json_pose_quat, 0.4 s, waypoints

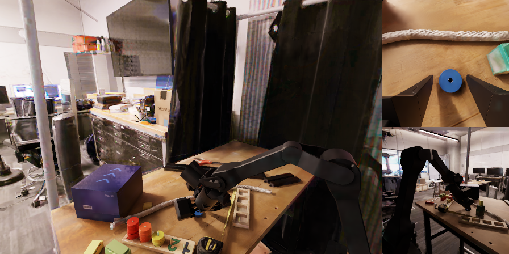R 459 -40 20, 49 -35 -80, -58 -82 0, 53. Camera 158 447 480, 54 -80 -25, -83 -56 -1
{"arm": {"position": [0.459, -0.040, 0.020], "rotation": [0.095, 0.903, -0.288, 0.303], "gripper": 0.053}}

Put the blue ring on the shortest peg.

{"arm": {"position": [0.459, -0.040, 0.019], "rotation": [0.095, 0.903, -0.289, 0.303], "gripper": 0.030}}
